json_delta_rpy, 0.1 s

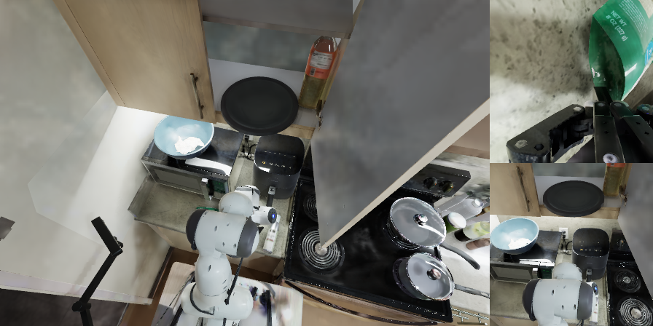R 434 58 23, 18 63 -76, 20 73 65, 0. Camera -28 -106 1320, 53 10 -84, 19 -98 0

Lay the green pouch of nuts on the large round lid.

{"arm": {"position": {"x": -0.1, "y": 11.2, "z": 0.2}, "rotation": {"roll": 0.2, "pitch": 0.0, "yaw": 1.2}}}
